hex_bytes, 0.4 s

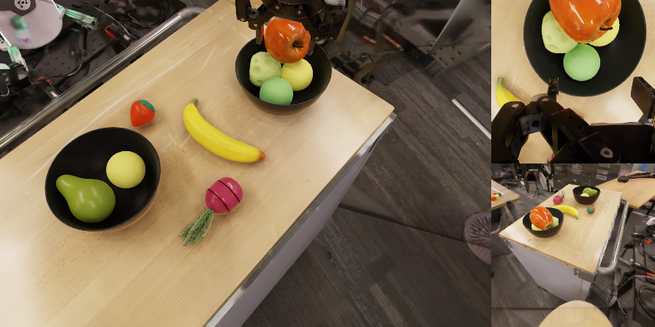R 58 397 405, 1 99 14, 97 3 -26, 73. Camera 553, 0 89 46, 100 0 0

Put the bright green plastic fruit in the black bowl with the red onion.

781801AFC8247CB8042AE
